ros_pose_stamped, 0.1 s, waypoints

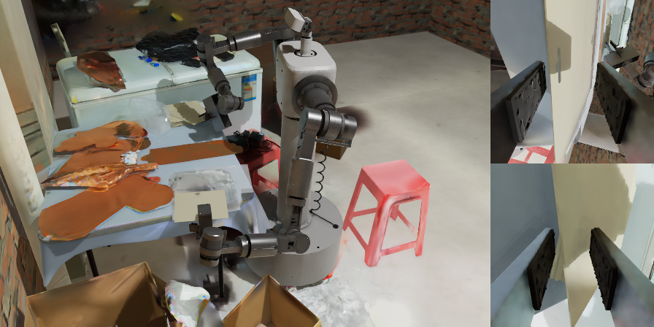R 421 -281 31, 51 -65 -56, 36 -43 83, 27. L 434 433 18, 4 -95 -30, 1 -30 95, 37. Camera 408 1623 1056, -8 -82 -56, -99 10 0
right_pose: {position: {x: 0.4214, y: -0.2812, z: 0.0312}, orientation: {x: 0.833, y: 0.294, z: 0.152, w: 0.444}}
right_gripper: {position: 0.0266}
left_pose: {position: {x: 0.4341, y: 0.4327, z: 0.0184}, orientation: {x: 0.805, y: 0.016, z: 0.011, w: 0.593}}
left_gripper: {position: 0.0375}

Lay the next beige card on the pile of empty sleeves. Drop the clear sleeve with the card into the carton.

right_pose: {position: {x: 0.4244, y: -0.2865, z: 0.0379}, orientation: {x: 0.832, y: 0.294, z: 0.149, w: 0.447}}
right_gripper: {position: 0.0148}
left_pose: {position: {x: 0.4341, y: 0.4270, z: 0.0185}, orientation: {x: 0.801, y: 0.015, z: 0.008, w: 0.599}}
left_gripper: {position: 0.0242}
